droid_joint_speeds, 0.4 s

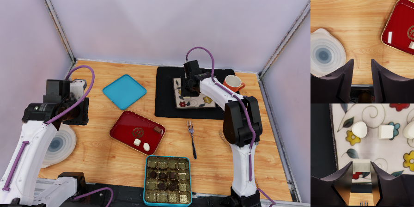R joints 23 129 104 -32 8 14, 502 -116 60, 55 7 -83, 12 -99 0, 34. L joints 4 58 58 -55 2 3, 239 316 193, 58 0 -81, 0 -100 0, 34. Camera -110 20 847, 56 2 -83, 8 -100 3

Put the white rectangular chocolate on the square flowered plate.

[0.00, 0.00, 0.00, 0.00, 0.00, 0.00, 0.73, 0.00, 0.00, 0.00, 0.00, 0.00, 0.00, 0.60]
